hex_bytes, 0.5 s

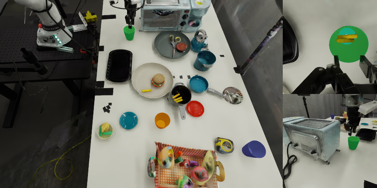R -61 725 876, -2 99 -12, 31 12 94, 41. Camera 844, 1 89 45, 100 -1 0

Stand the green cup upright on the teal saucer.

85490F7D68148157ED979
